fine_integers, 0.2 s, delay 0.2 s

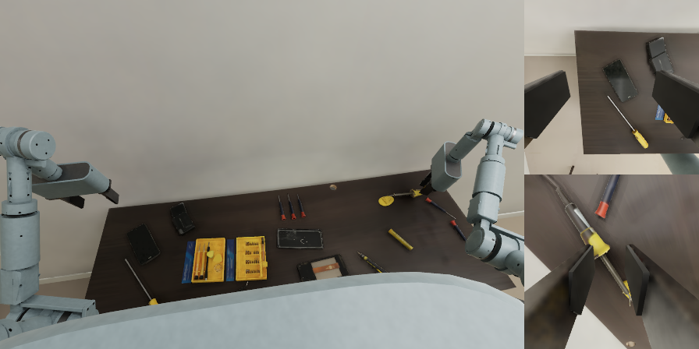R 474 -694 86, 3 -1 -100, -86 50 -3, 30. L 469 402 258, 21 -1 -98, 0 -100 1, 88. Base. Head -9 52. Camera 25 -11 863, 61 -8 -79, -14 -99 0
47442,-69417,8578,-15571,27036,-378,3012,46909,40231,25778,31168,46,3358,8775,0,0,0,-1566,9050

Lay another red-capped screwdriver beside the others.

42825,-76592,5048,-9778,29730,-128,2956,46923,40213,25779,31166,41,3368,8692,0,0,0,-1565,9046
